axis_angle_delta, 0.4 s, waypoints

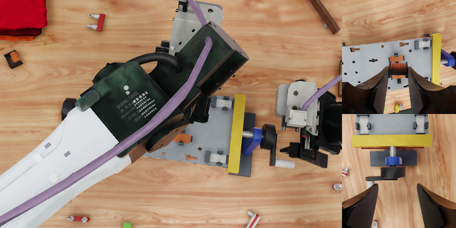R 271 -192 145, 13 69 -71, 99 -14 5, 63. L 319 -23 195, 51 -19 -84, -24 -97 7, 29. Camera 148 -1 755, 24 0 -97, 0 -100 0

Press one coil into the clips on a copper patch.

right position: -0.5 0.4 -0.2; rotation: 0.52 0.85 0.06 2.1; gripper: 6.4
left position: -0.5 0.3 -1.6; rotation: 0.28 -0.06 0.96 6.4; gripper: 0.0
